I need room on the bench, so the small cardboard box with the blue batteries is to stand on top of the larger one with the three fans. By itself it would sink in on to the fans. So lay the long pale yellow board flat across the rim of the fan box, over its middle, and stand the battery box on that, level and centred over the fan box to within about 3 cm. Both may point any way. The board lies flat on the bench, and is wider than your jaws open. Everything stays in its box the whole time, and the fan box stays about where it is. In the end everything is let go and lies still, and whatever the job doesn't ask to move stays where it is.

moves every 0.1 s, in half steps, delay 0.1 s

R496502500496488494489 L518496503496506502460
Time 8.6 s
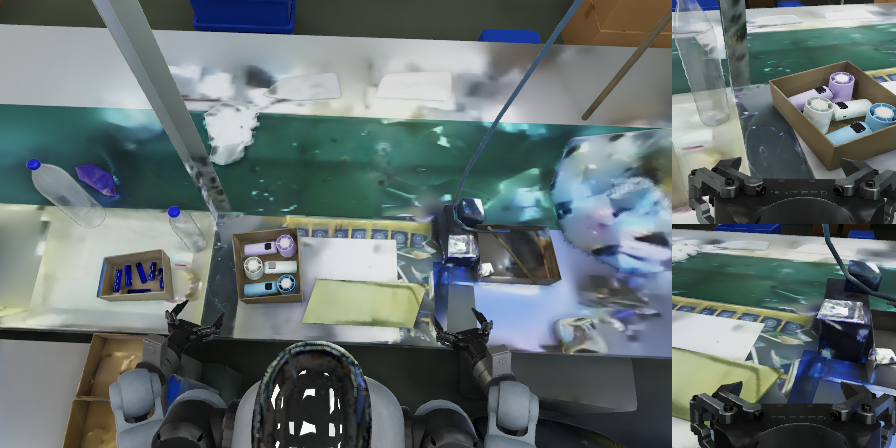C565 R580787323479557579597501524103e580740176 L417790326525558577595500470104e423752182

R492506500490478490489 L536494508492512504460
R492510502483466483492 L559484515488518507468e409488522
R490512502479456479500e647438561 L571482517486522509487e293398531
R490510504479450477500e660420583 L585482514482528511500
R490516500477450477500 L596496504477532513500e229298656
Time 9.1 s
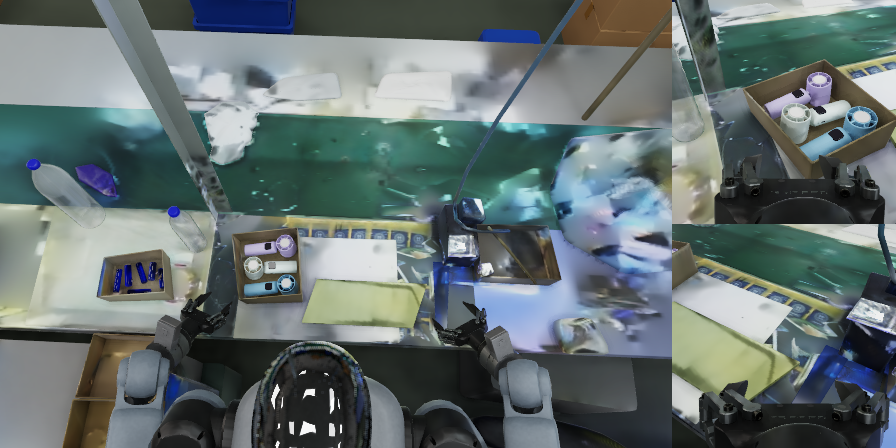C565 R575788323465572560583494556093e603731189 L431786330532567567590500456062e395738195

R490516502477450477500 L602498501477534515500e295328707
R490514504477450475500 L600496500479534517500
R490514510479450475500e597408644 L594500496481530517500
R489516513481448475500e579402655 L594504492483528517500
R489522515481446475500 L591510486485528517500
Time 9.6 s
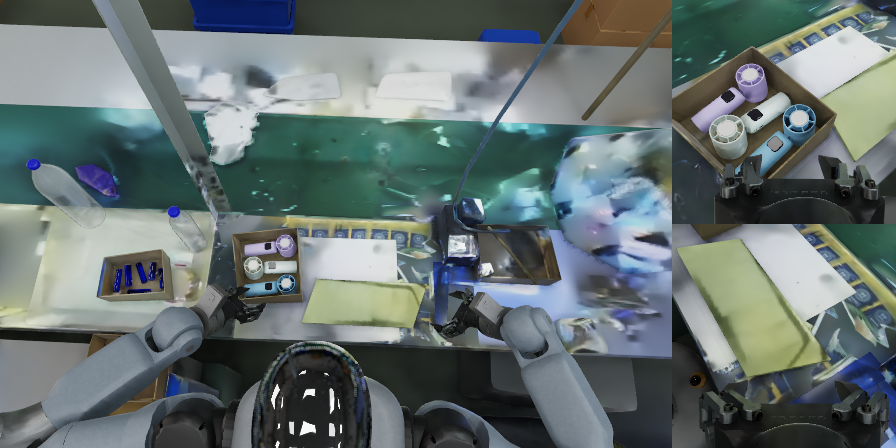C565 R570792325462590523542494590093e630708226 L459786329537584540573500432062e361699252

R489524521485446475500 L587514482485526519500
R487528527489446474500 L585520478485524519500
R485532529489446476500 L585522476487526517500e609402697
R486536537493446476500 L573538479489522515500e620422667
R486540547499446476500 L557550487491518514500
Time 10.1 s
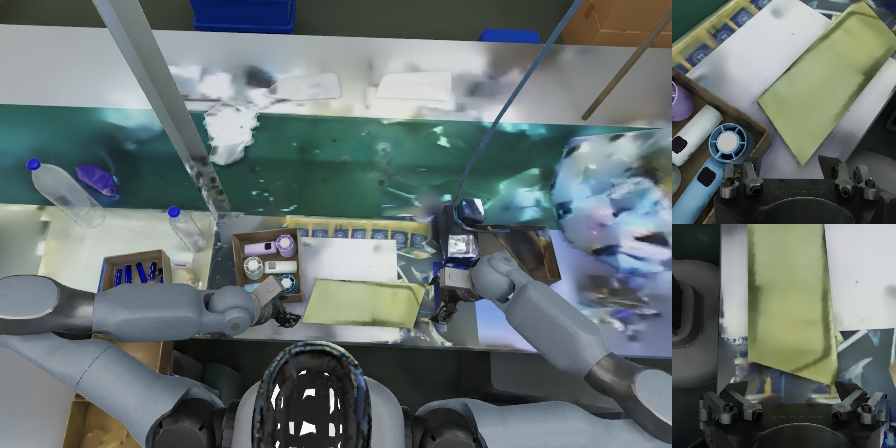C565 R565799333477597501492497600093e632689265 L480793322530593521557500418062e376680298

R486538545501450478500 L534560490492510508500
R486536541501456480500 L514560501e550512554
R489526533499466486500 L498552500e536508534
R493518524500476490500 L496540498
R501510514502490494500 L498522500
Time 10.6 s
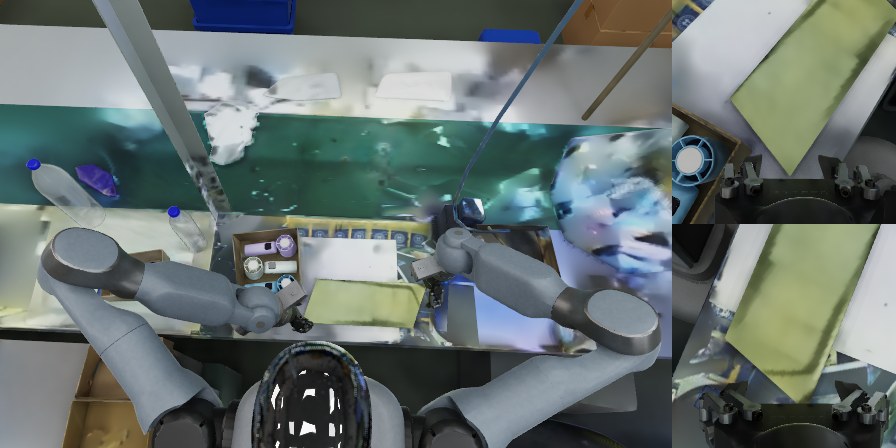C565 R562806341491600496461500592093e623682288 L483805322529594518555499416062e389678313

R500504504 L500508500
hold
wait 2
R500518500500498500500 L502516500
R498536498 L504534500500498502500
R500536496498498500491 L500536500500498502492
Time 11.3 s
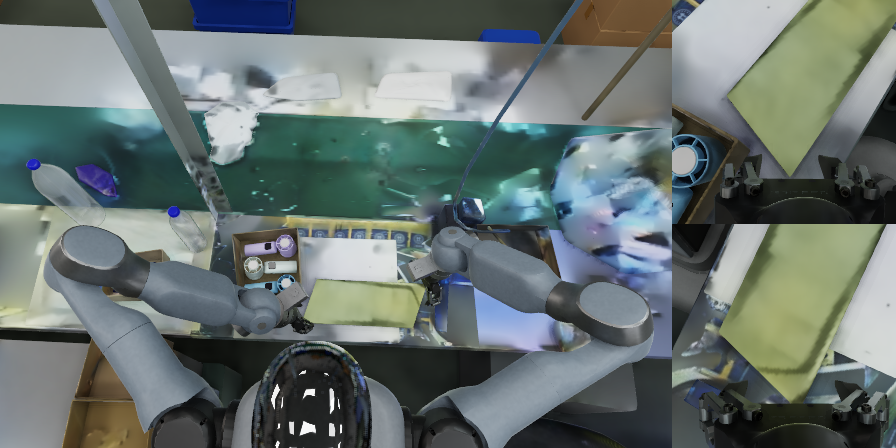C565 R562810341492600497460499592093e621683291 L484808322528594519555500417062e390681315

R502530496498498500491 L500528500500500500492
R502522500500500500494 L498520502500500500494
R502518498 L500516500
R502512500498500500477 L500510500500500500477
R502506500498500500477 L500506500500500500477
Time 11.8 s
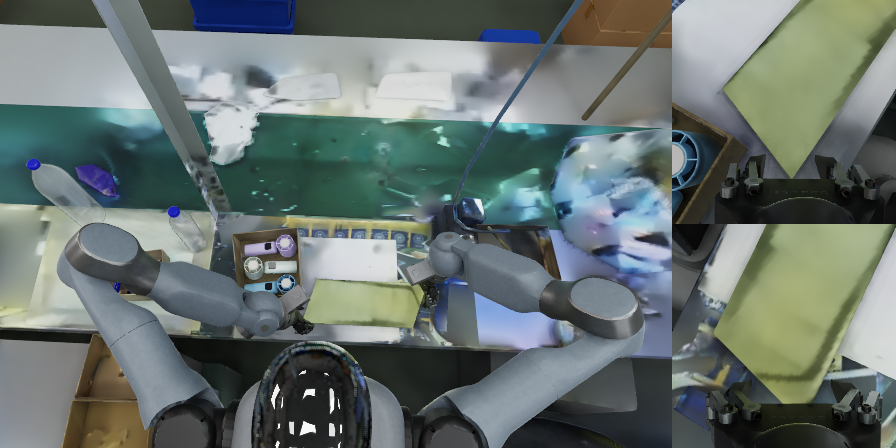C565 R562815341491600496459500591079e620685293 L484813322528594519555500417048e393684318

R500502500500500500472 L500502500500500500472
R498500498500500500481 L502502500500500500483
R498500498500500500482 L502502500500500500483
R498500498500500500482 L502502500500500500483
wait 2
R490498494498498502490 L508496504
R482496491498498504490 L514490505502500496490
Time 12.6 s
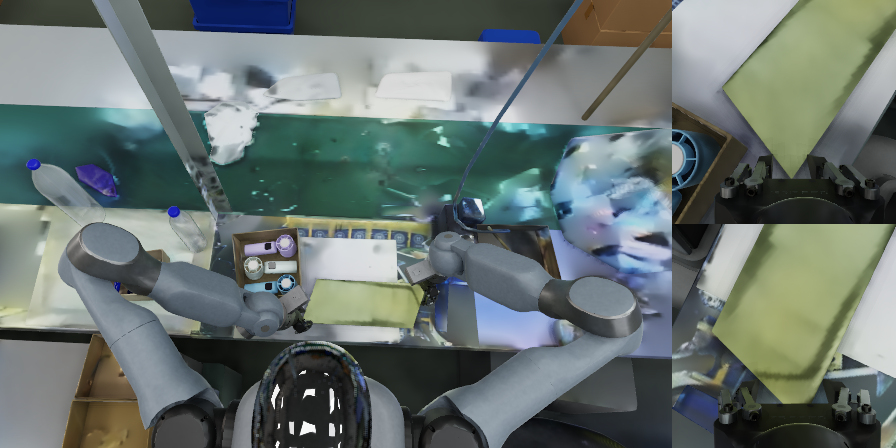C565 R562815341491600496459500591069e620685293 L484813322528594519556500417037e393684318

R477488489498496506490 L520480507504500494490
R473478487498496506490 L522470509504500492464
R486464497500498504460 L510464504500502498473
R494454502500500502460 L502458500500500500487
R494458504500500502460 L504460502
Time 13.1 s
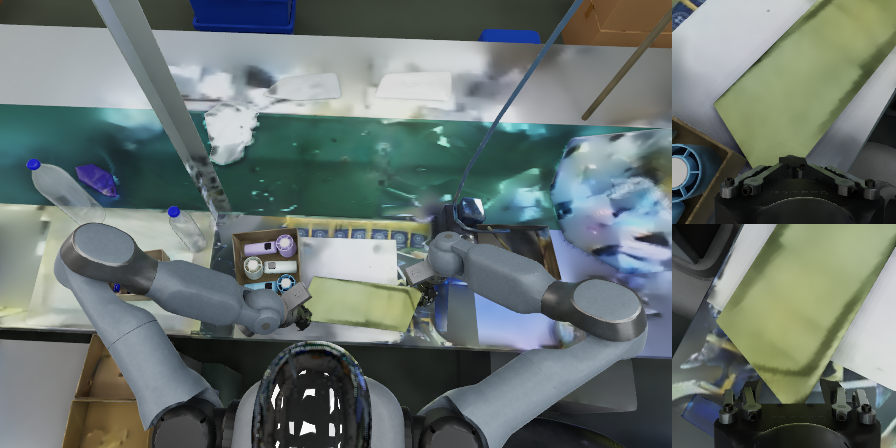C565 R559810338489599494458501591062e621684292 L487806323530593520556500417000e392682316

R494466506502500500460 L502468498
R496480504 L500482500
R496490504 L500492500
R498496504
R498496504
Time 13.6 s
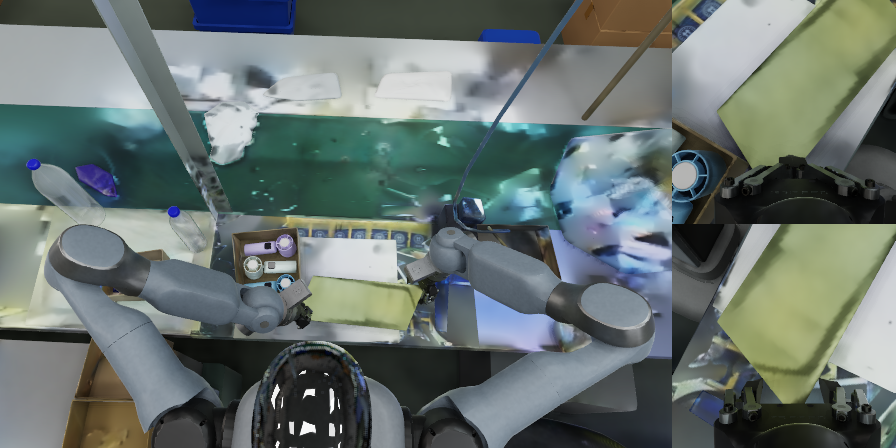C565 R559806339489599495458500591061e622682290 L487802323531593520556500417000e390679314

R498496504
hold
hold
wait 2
R506520508500494500490 L508504498498500502518
R515540515500488500490 L514506495496500506518
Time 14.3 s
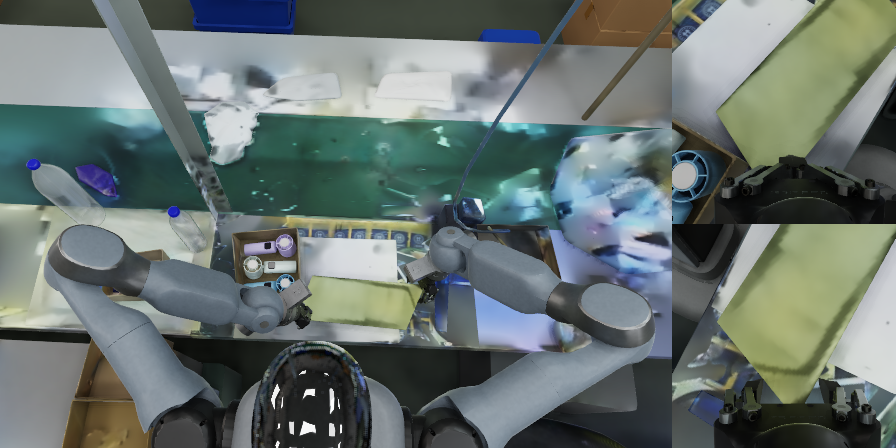C565 R558806340488599495456499590061e621682291 L487802323530593520556499417002e392678316

R521542519500486498490 L516508495494498508534
R525534519500486496486 L516510495494498508523
R525522519500488496500 L516510497494498508532e551488530
R525516515500488496509 L516510495494498508522e555484528
R525510515500488496500 L516508501496498508532
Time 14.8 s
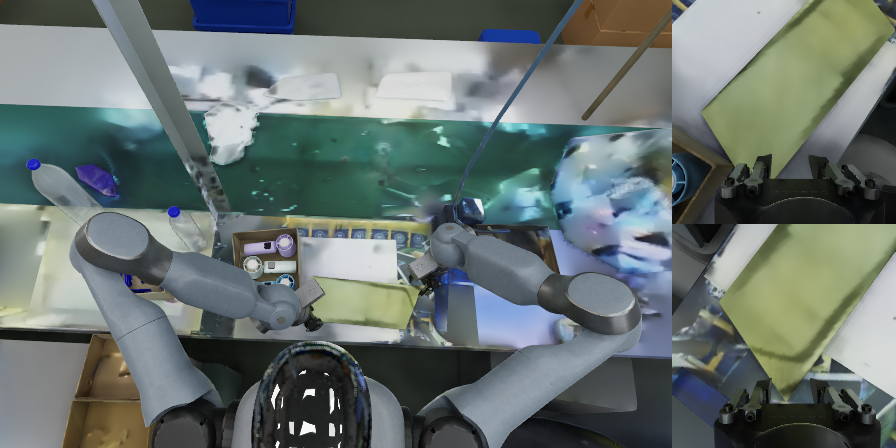C565 R562812345490599495445499584044e619684295 L491805320523596514557499418051e402677322

R523508513500488496500 L516508499496498508522
R525506515500488496500 L518508497496500508533
R525506513500488498500 L518510495496500508522
R523508513500490498500 L514508497496498506514e547490516
R523508513500492496500 L512506499496498506500e541488512
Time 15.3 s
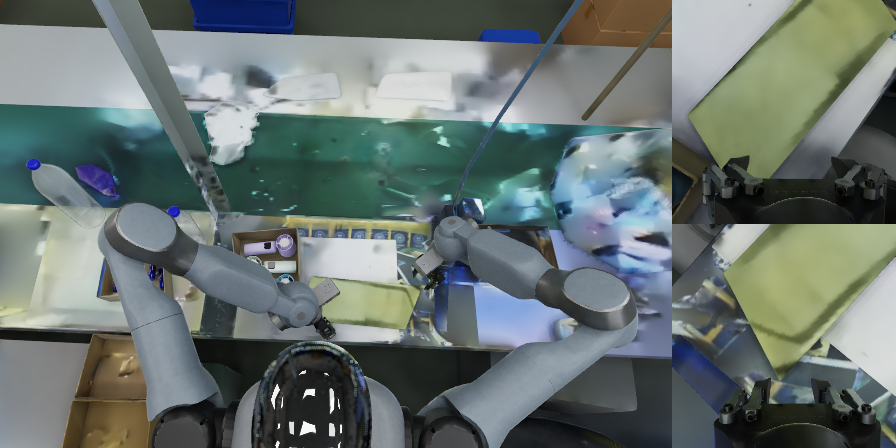C565 R566813349491599494437499577044e618684297 L495806319516598510558499419091e413676327

R516506507500494496500 L504502504
R510506500 L502502506
R508506496
R508506496
R508506496
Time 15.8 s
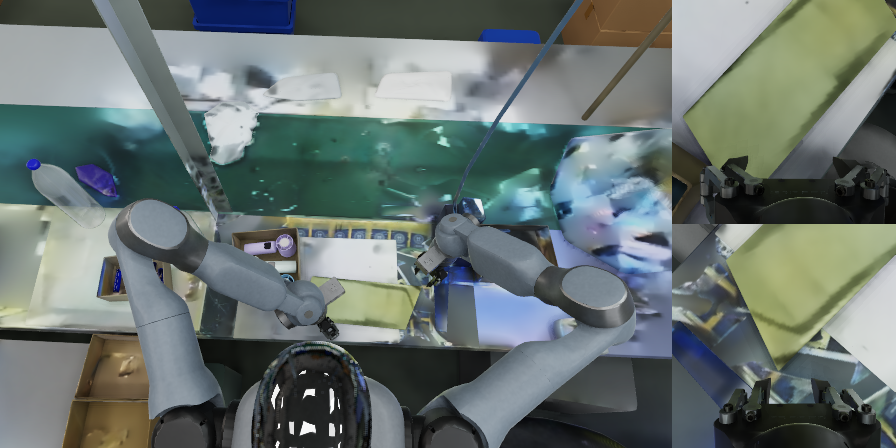C565 R567813351492600494435499576044e617684298 L496807319514599510559500419091e417675328

R508506496
R504504498
R502502498
hold
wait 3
R500484500500500500540 L486504499500494500500
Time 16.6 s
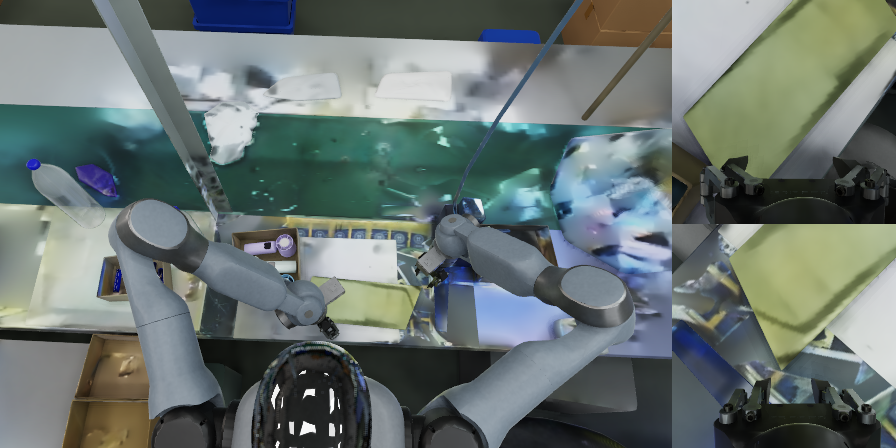C565 R568813350493600494434500576049e618683297 L495807319514598510559500419091e415675327

R502470500500502500540 L472506495500488500500
R498468496502506500537 L462508492500484500500
R497476488502508500518 L462508490500482500500
R495484482500508502508 L462510490498482500500
R497490484500510502500 L462510490498482498500
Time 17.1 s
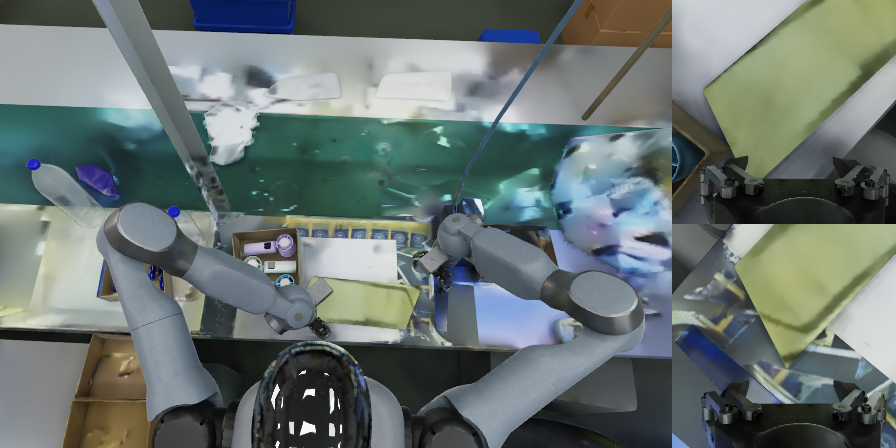C565 R568808348493600495439500579092e620682294 L486809319512598513571500429091e410677326

R497494484500512500500 L468514491500486498500
R497496484500510500500 L476518491500490500500
R497496484500508500500 L488522495
R499496486500508500500 L496524498
R498496492 L500516500
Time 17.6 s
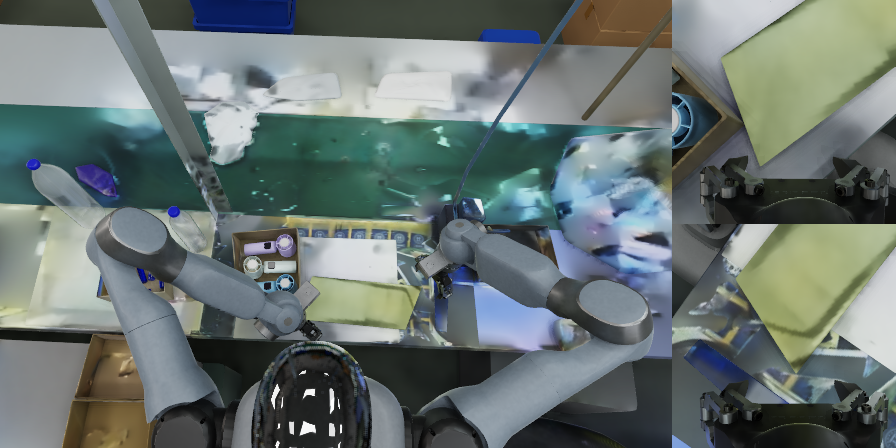C565 R569807344493600495446500584092e621682291 L482814318512598514575500434091e406680325

R498498496 L500504498
L502500500
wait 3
L502502500
L500506500
L500508500
L500506500
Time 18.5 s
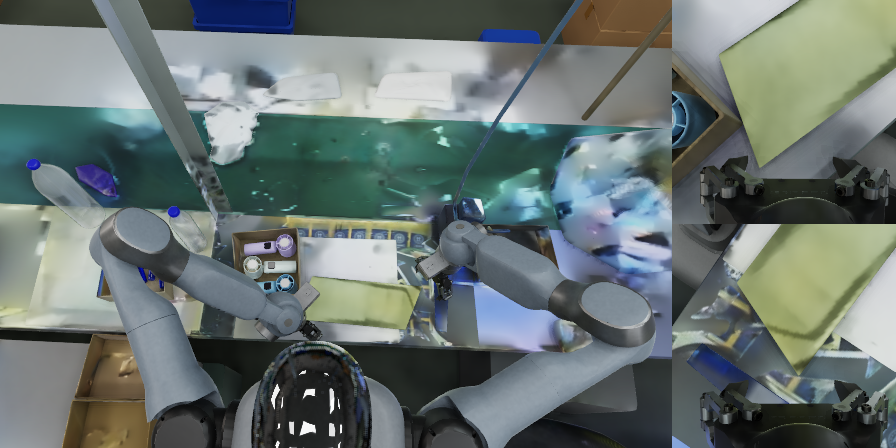C565 R568807344493600495446500584092e622682290 L482815318512598513575500434091e407681326

L500506500
L500506500
L500508500
L500506500
L500506500
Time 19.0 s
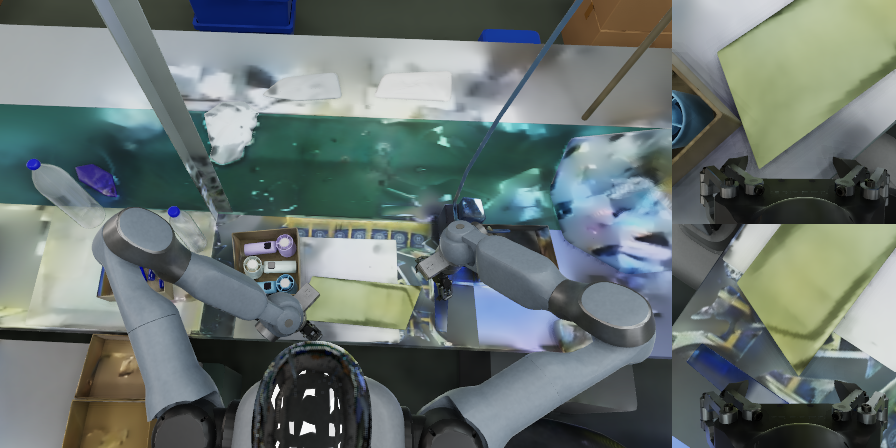C565 R568807344493600495446500584092e622682290 L482817318512598513575500434091e407682326

L500506500
L500500500
hold
L500498500
hold
L502498498
L504496496
L512496489
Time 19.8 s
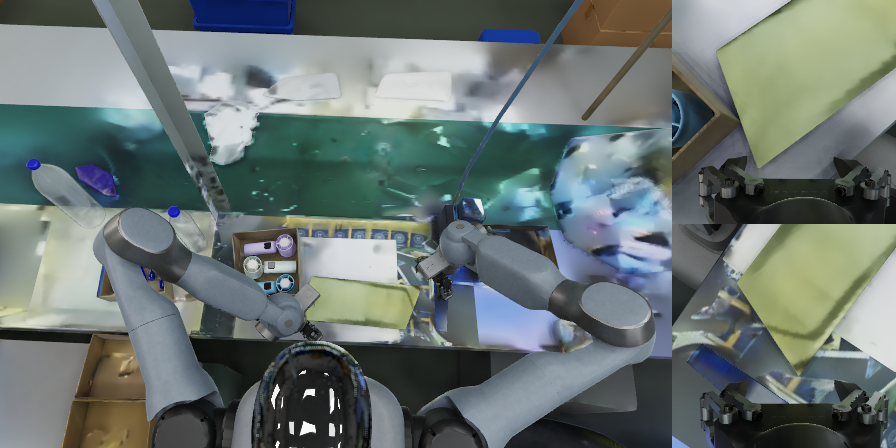C565 R568807344493600495446500584092e622682290 L482817317512598513575500434093e408683327

L517498485
L523498479
L529498475
L535498470
L535500468
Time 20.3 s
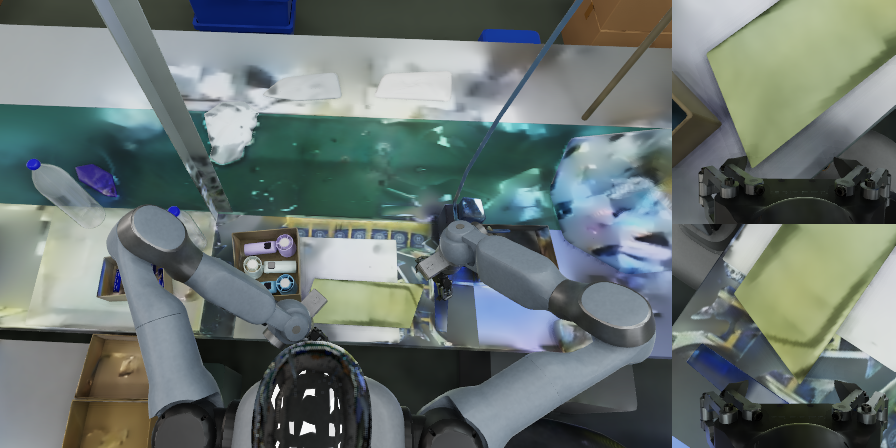C565 R568807344493600495446500584092e622682290 L489816312511598514575501434093e414685329

L521500479
L517500481
L519498483
L523498479e508528506
L515498487e500528504
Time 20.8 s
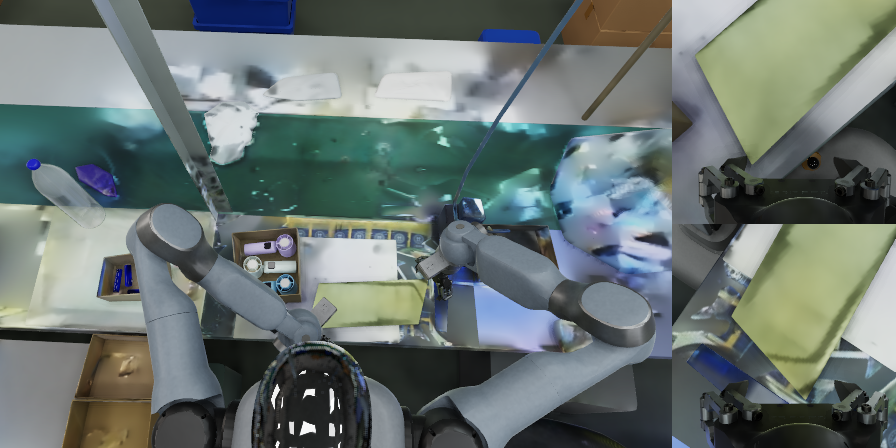C565 R568807344493600495446500584092e622682290 L493816308511598514575501434093e419688331

L513500487
L512500489
L512500489
L510498492
L512498491e496526500
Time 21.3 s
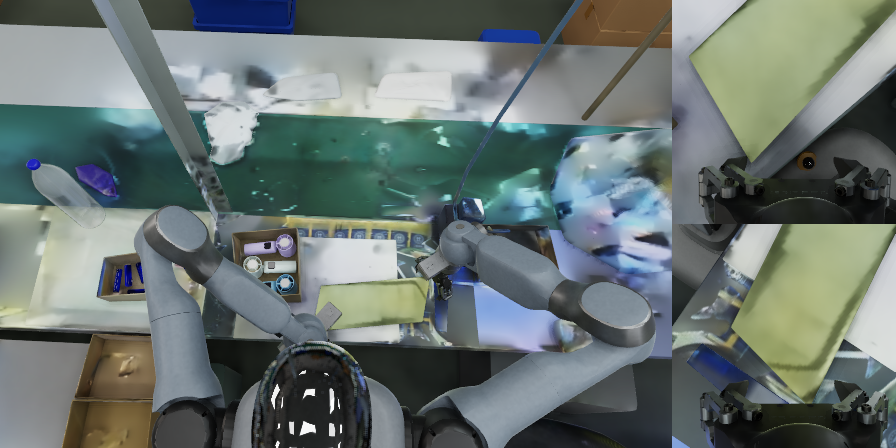C565 R568807344493600495446500584092e622682290 L495816306512598514575500434093e420693332

L510500492e492530500
L506500494
hold
hold
hold
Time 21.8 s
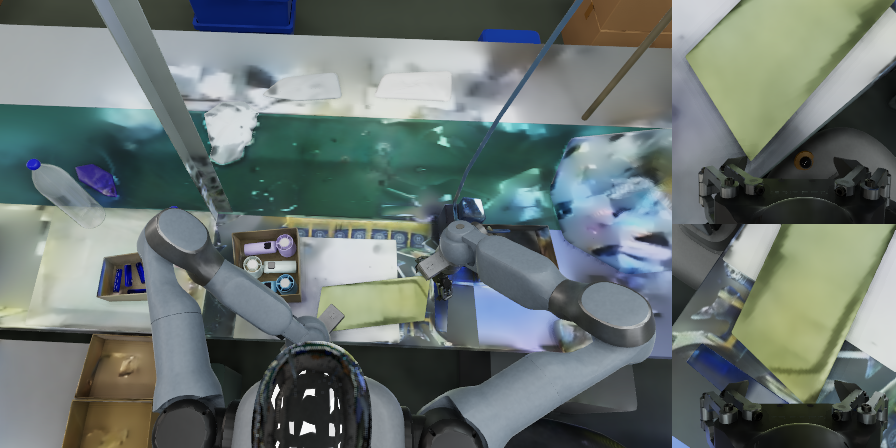C565 R568807344493600495446500584092e622682290 L497816305512598513575500434093e419694332

R496506504 L494484510500506500495
R492514508 L487472519500510500500
R493518512500498502500 L489476531502512500500
R493518514 L496486534500516500500
R495516512500500500494 L498494538500516500500
R496514508500500500494 L496496544502514500500
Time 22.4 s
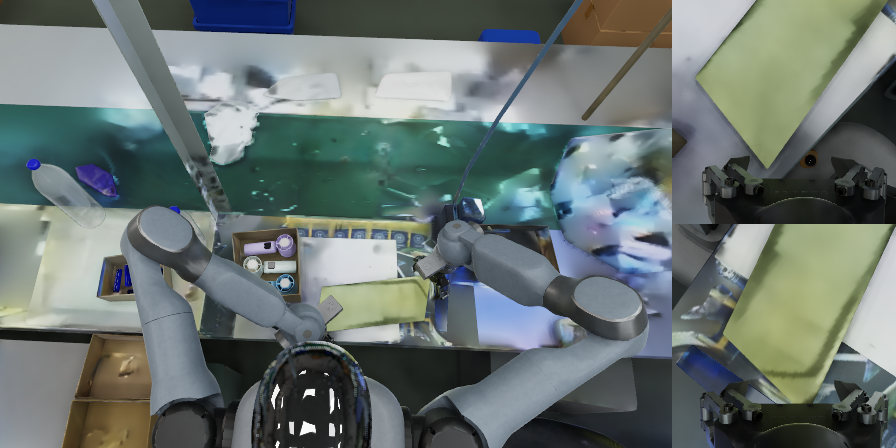C565 R567811345492600495446500584091e620683293 L495812311514598511565500424088e414688330

R498512508 L496500540500514500500
R498512506 L498500540500512500500
R498510504 L499508532502506502500
R500510504 L499516522
R500506504 L498514508
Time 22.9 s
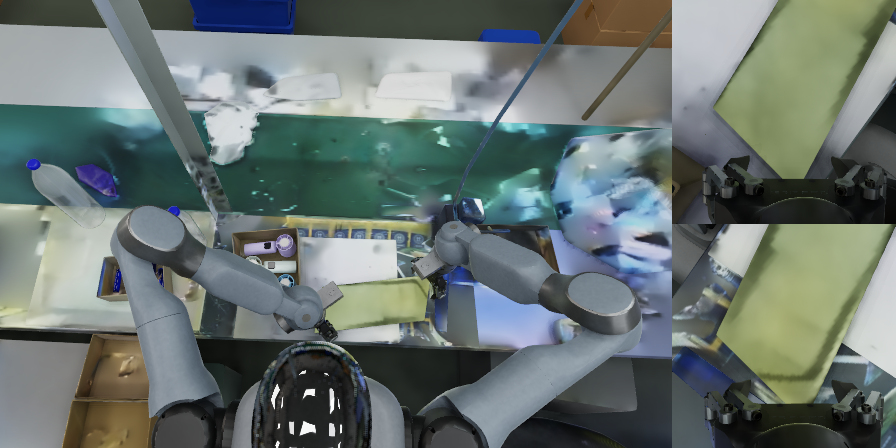C565 R566814346492600495446500584087e619684295 L495813319514598511559500419088e413685329

R500502504 L498506502e508492502
R500500504 Le508488502
R500500504
hold
hold
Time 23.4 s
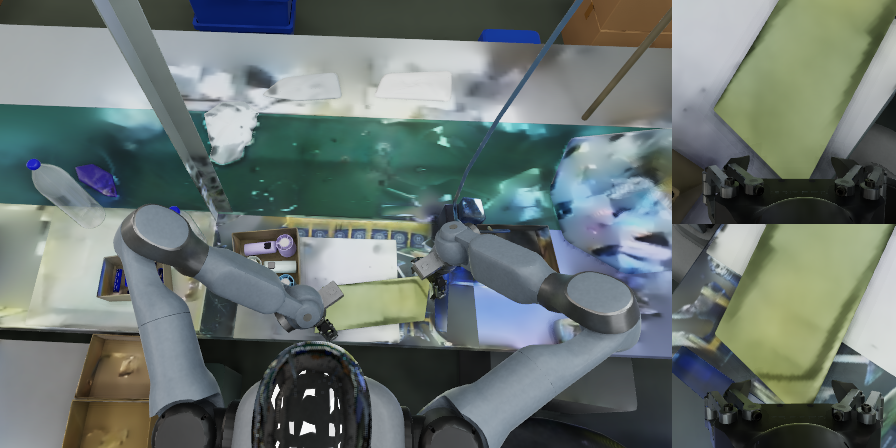C565 R566814346492600495446500584087e619684295 L495814319514598511559500419088e414685329

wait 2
R500504502 L498504500498500500494
R500508504 L498508500498500500494
R502508502502498500494 L498508500500500500493
R502506502502498500494 L498508498
R500506498500500500494 L498506498e512490501
